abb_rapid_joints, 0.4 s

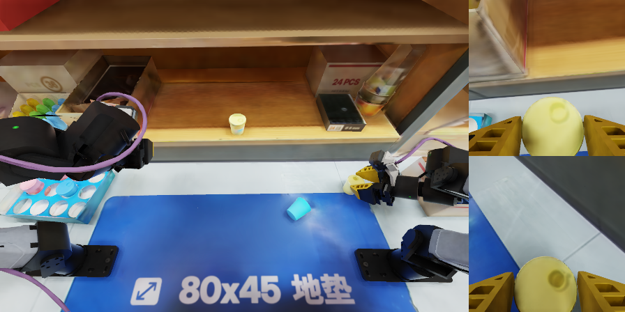R joints -26 68 18 -25 -54 -72, 210 -353 53, 49 66 -57, 81 -59 1, 47. L joints -54 62 47 -44 -39 -40, 231 253 178, 75 3 -67, -2 -100 -7, 46. Camera -82 -3 555, 60 2 -80, 1 -100 -1
T_ROB_R: MoveAbsJ [-25.7,67.6,17.9,-25.0,-53.7,-72.0], vmax, fine, tool0;
T_ROB_R: g_MoveTo 47.1;
T_ROB_L: MoveAbsJ [-54.5,61.6,47.2,-43.8,-38.5,-40.1], vmax, fine, tool0;
T_ROB_L: g_MoveTo 46.3;

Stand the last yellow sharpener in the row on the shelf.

T_ROB_R: g_MoveTo 3.1;
T_ROB_L: MoveAbsJ [-52.0,68.7,53.2,-27.3,-20.1,-17.9], vmax, fine, tool0;
T_ROB_L: g_MoveTo 0.0;
